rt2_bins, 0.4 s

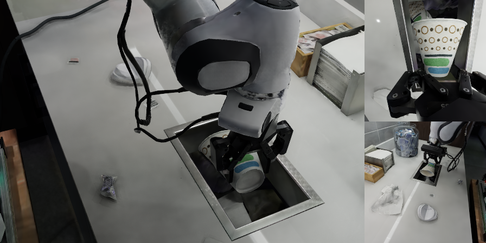R 499 -115 30, 0 -1 -100, 100 -6 0, 67. Camera 194 -568 653, 27 68 -68, 93 -37 0

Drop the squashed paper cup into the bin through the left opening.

0 128 128 128 128 128 128 62
